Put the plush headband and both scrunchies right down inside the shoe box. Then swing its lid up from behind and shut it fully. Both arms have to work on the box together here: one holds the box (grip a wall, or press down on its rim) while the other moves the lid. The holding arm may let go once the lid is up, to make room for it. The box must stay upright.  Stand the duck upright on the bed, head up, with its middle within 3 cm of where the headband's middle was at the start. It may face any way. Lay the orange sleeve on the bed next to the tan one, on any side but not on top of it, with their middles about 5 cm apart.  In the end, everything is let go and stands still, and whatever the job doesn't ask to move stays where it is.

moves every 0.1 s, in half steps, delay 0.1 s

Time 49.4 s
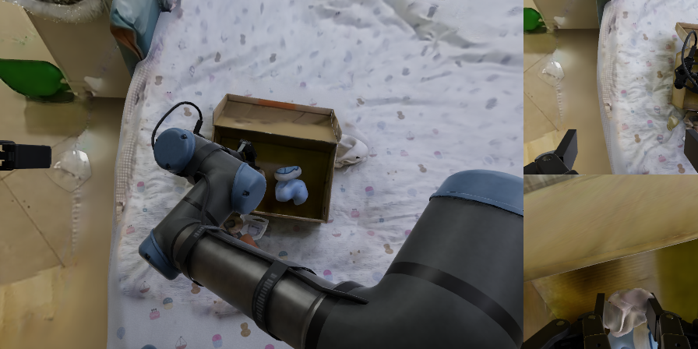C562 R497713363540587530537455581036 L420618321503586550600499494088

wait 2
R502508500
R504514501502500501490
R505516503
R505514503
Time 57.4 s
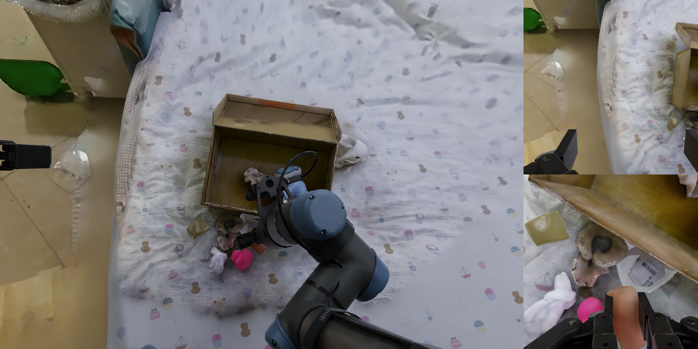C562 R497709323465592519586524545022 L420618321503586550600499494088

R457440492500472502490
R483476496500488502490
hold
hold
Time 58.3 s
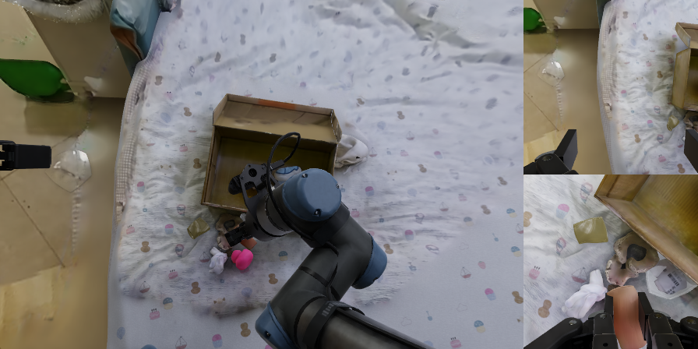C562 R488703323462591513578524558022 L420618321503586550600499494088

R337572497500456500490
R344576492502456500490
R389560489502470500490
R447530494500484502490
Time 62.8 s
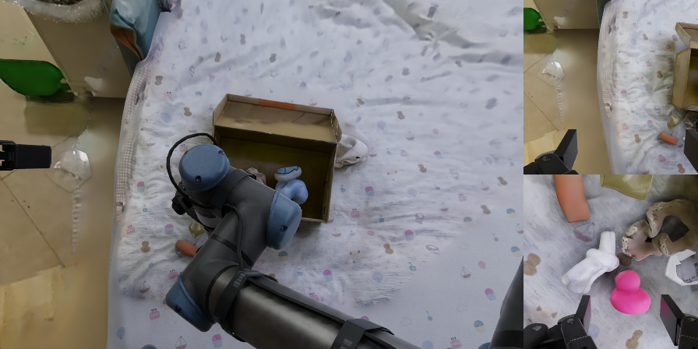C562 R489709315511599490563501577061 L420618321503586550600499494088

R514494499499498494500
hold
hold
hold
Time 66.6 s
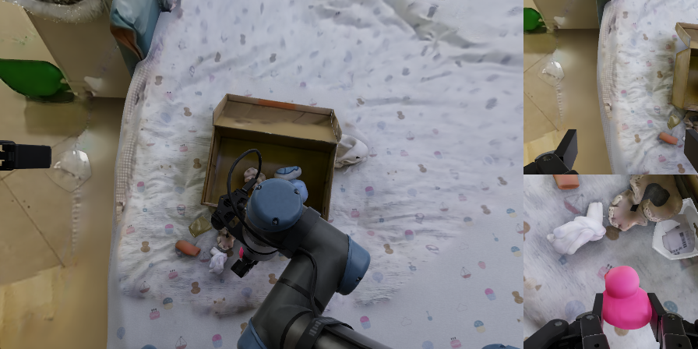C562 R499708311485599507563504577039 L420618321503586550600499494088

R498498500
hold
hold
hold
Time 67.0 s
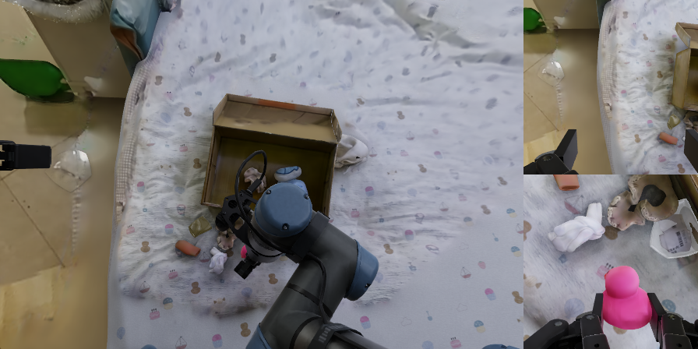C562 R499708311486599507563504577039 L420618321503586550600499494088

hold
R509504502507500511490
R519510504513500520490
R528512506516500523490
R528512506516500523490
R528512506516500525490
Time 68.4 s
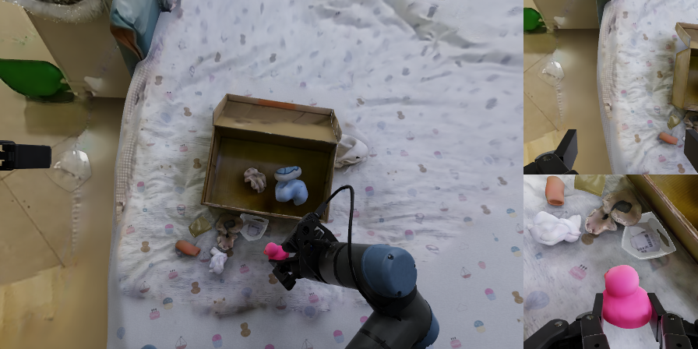C562 R512714314445576534560508579039 L420618321503586550600499494088

R528516506516500523490
R528516504514500523490
R523520503513500520490
R521524503510500516490
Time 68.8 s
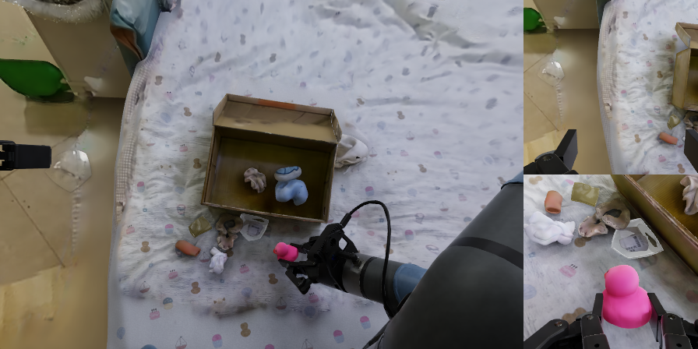C562 R516716315435564541559509580039 L420618321503586550600499494088

R519528502509500512490
R515522503507500511490
R508522500503500505490
R504522501
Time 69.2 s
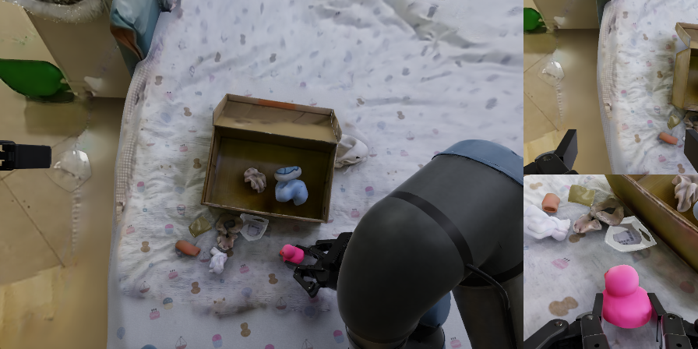C562 R519720315430557544558509581039 L420618321503586550600499494088

R500516500500500500519
R500506500500500500519
R500500500500500500519
R500502500500500500512
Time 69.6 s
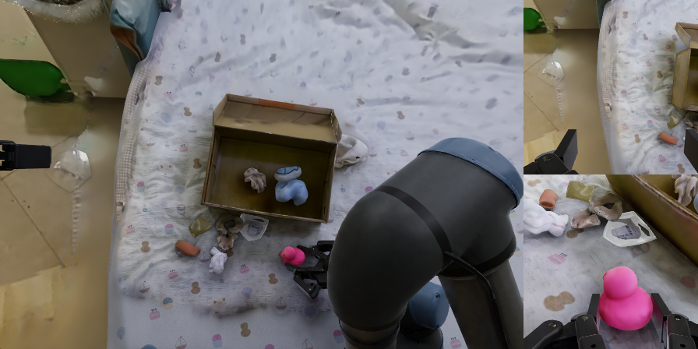C562 R519722315430557544558509581057 L420618321503586550600499494088

hold
hold
hold
hold
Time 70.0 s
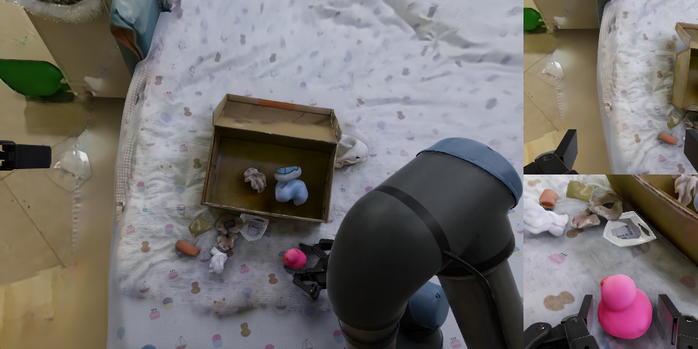C562 R519722315430557544558509581057 L420618321503586550600499494088

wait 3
R505482497
R511466493
R517442492500504498500
R515434492498508499500
R511418493495514497500
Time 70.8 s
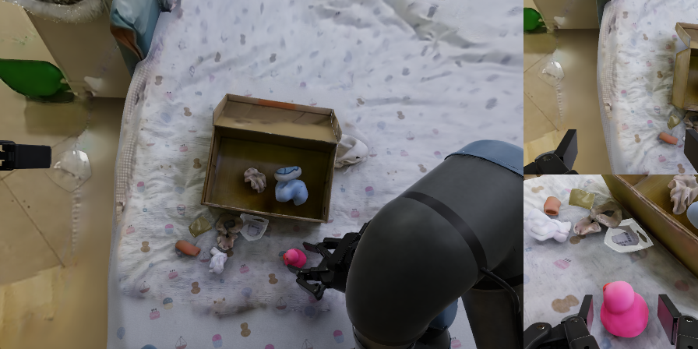C562 R521714314432558545560509579057 L420618321503586550600499494088

R507412496491520498500
R502422500491526496514
R497440505489530496514
R497470503493518497513
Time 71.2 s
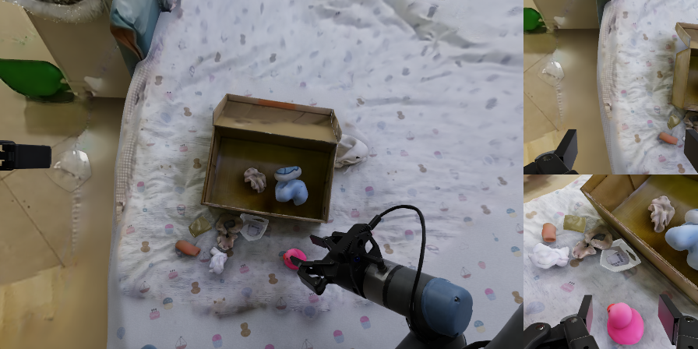C562 R522701314441562551572512569071 L420618321503586550600499494088

R499486502498508499500
hold
hold
hold
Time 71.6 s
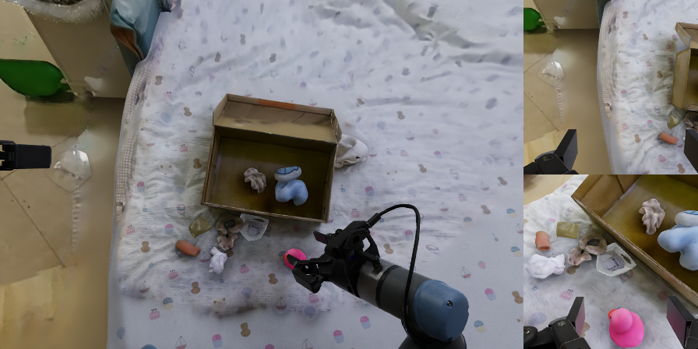C562 R522699314443563552574512566071 L420618321503586550600499494088

hold
R498502500498502500500
R491508506494506501500
R481518515488510501500
R471528523481516498500
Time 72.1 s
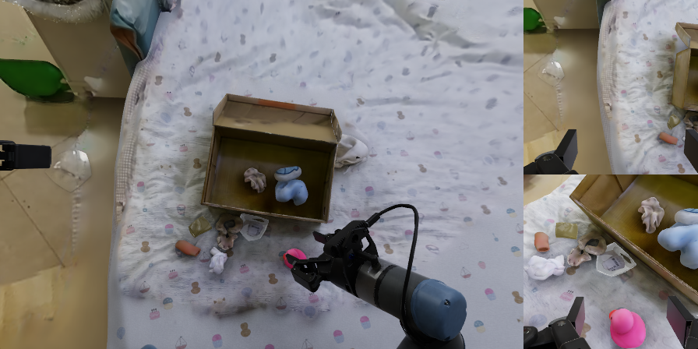C562 R520700315444565552576515563071 L420618321503586550600499494088

R462534530477522497500
R454538533472528496500
R447540535470532497500
R444542534470536495500
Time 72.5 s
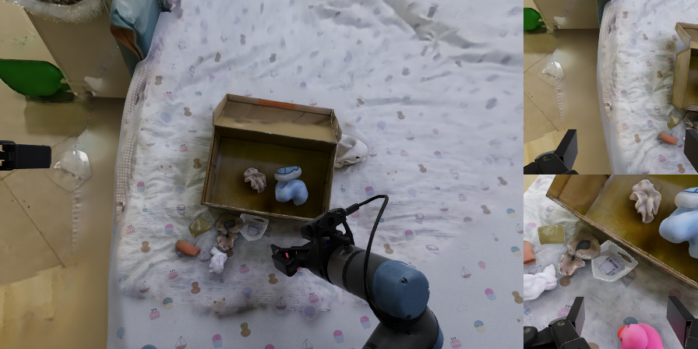C562 R512707321454574549586522546071 L420618321503586550600499494088

R439538531471538492500
R439532529475540489500
R438526525477542489500
R441520520481544490500
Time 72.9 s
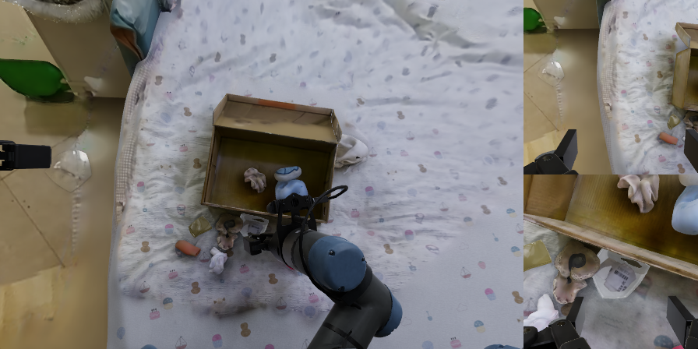C562 R501713327471585545595523519071 L420618321503586550600499494088

R444512515485544489500
R447506512489542488500
R451498510493540487500
R454494507496536491500
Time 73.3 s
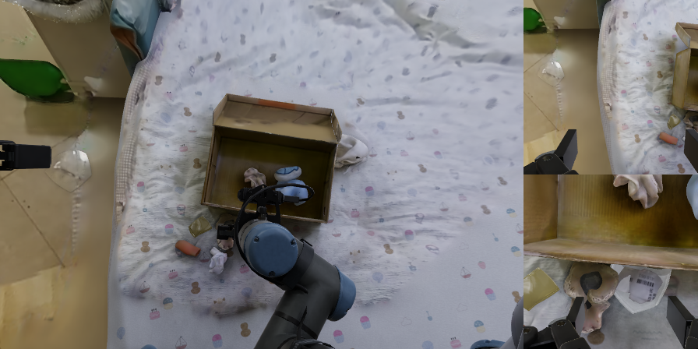C562 R492714329489590543598516490071 L420618321503586550600499494088

R460488503500532490500
R465488500500526492500
R471488499503522493500
R479490499503516495500
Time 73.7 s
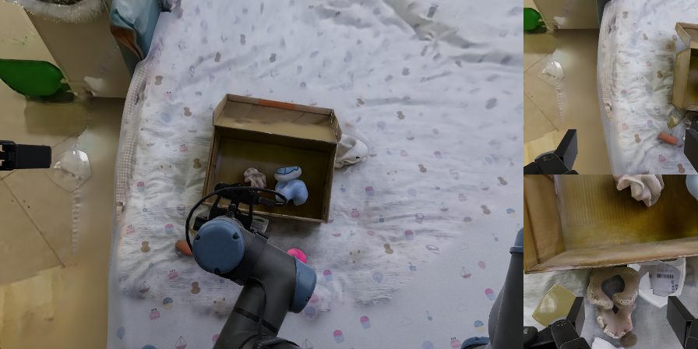C562 R485712330502590544595511472071 L420618321503586550600499494088

R488494501501510498500
R494498499
hold
hold
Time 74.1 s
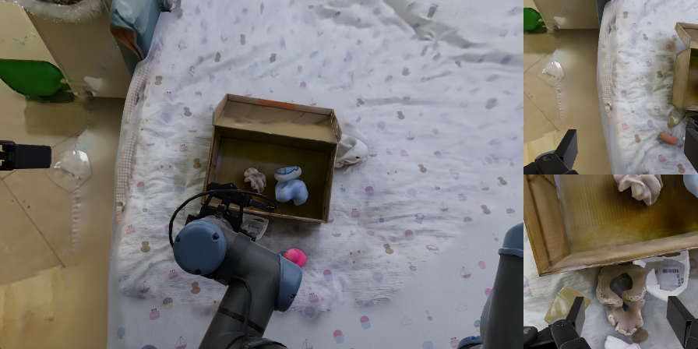C562 R483711330505590544594511468071 L420618321503586550600499494088

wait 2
R501512506
R502522510501498498500
R504528516
R505528513
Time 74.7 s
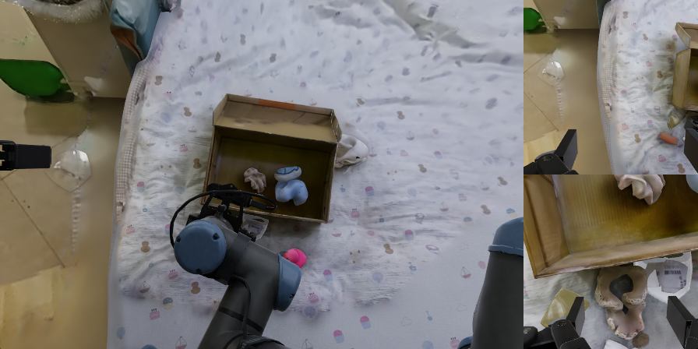C562 R483714331505589545595510469071 L420618321503586550600499494088

R508530515
R504524509
R503524512
R503524512
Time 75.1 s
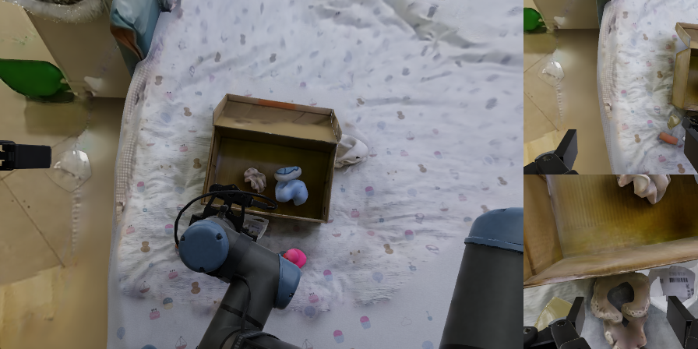C562 R484719333505589545595510469071 L420618321503586550600499494088

R504528516
R500518510
R500514508
R499510506
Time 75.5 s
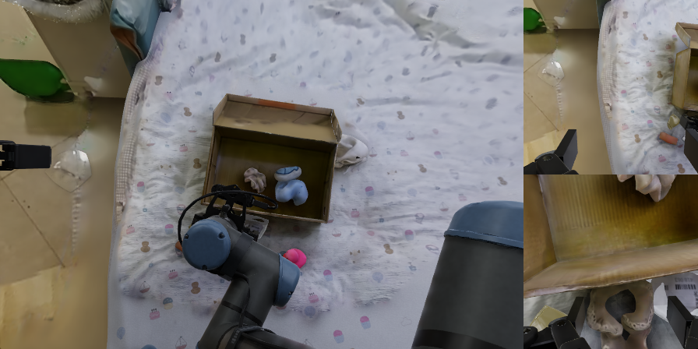C562 R484723335505589545595510469071 L420618321503586550600499494088

R501508506500498500460
R499502502500498500460
R500500502500500500460
R500500500500500500460
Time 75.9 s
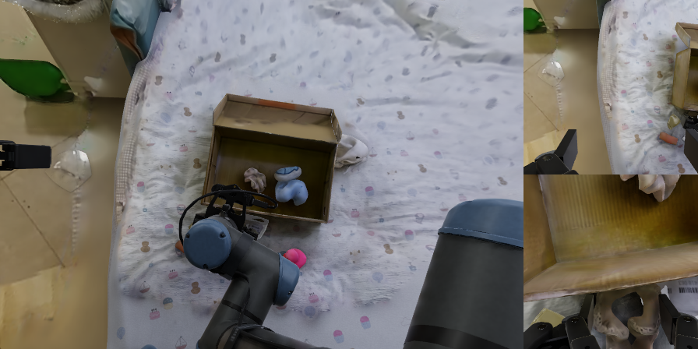C562 R484724336505589545595510470055 L420618321503586550600499494088

R500500500500500500460
R500500500500500500460
R500500500500500500460
hold
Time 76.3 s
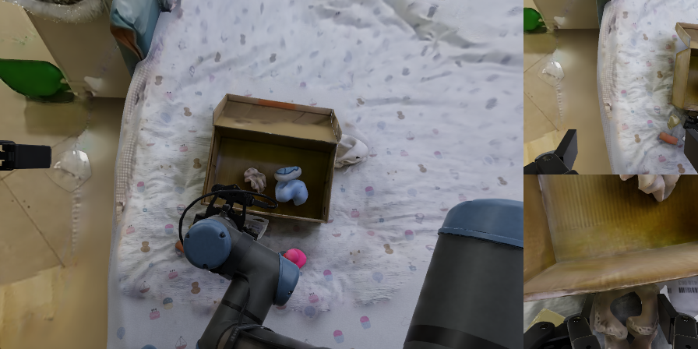C562 R484724336505589545595510470054 L420618321503586550600499494088

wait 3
R495478497
R492456492
R488422482
R488406476
R492402485502494500490
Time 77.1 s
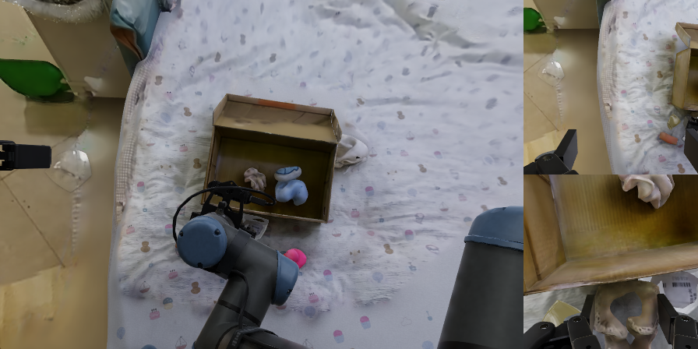C562 R483713333506589545595509470054 L420618321503586550600499494088

R496408499506486499490
R500432516509472496490
R501448522513464493490
R505464532512460491490
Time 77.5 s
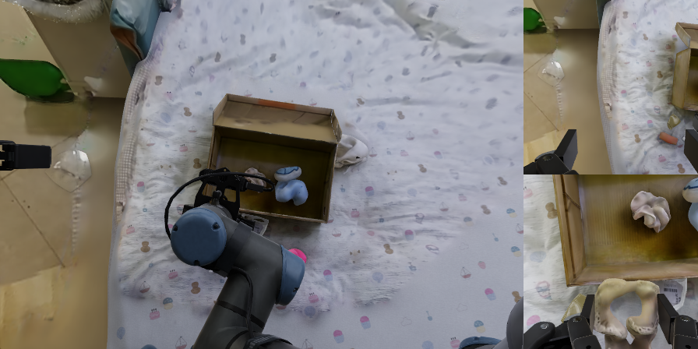C562 R482699334501587549599508485054 L420618321503586550600499494088

R506464535514462490490
R507464537515462492490
R504464536515460492490
R507464537513460493490
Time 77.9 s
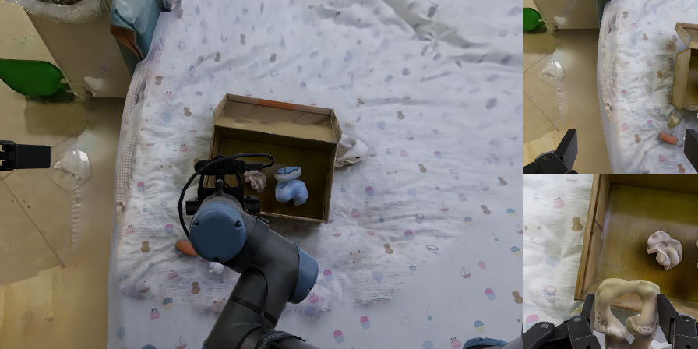C562 R483693341492582556599503511054 L420618321503586550600499494088

R505464538512460491490
R507464537512460491490
R506464535514460490490
R504476524509476496490
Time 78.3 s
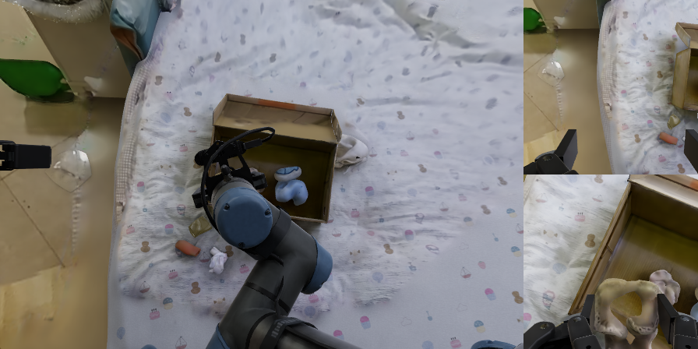C562 R484687348482579559593495536054 L420618321503586550600499494088

R502488510504490499490
hold
hold
hold
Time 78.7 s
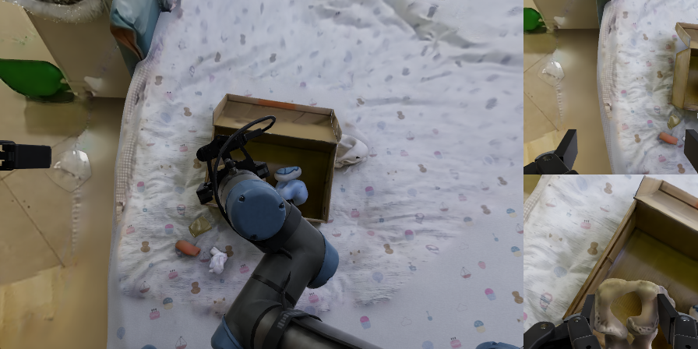C562 R484686349479578559592494540054 L420618321503586550600499494088

hold
R499506506500498500490
R497524523501490498490
R496550546503482497490
R501574566507474494490
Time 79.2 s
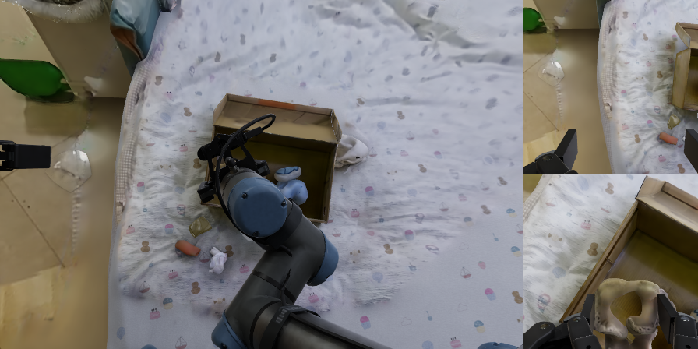C562 R484689353477577559589493545054 L420618321503586550600499494088

R507588574509470494490
R516592576511468493490
R520584569511470495490
R523570554511474495490
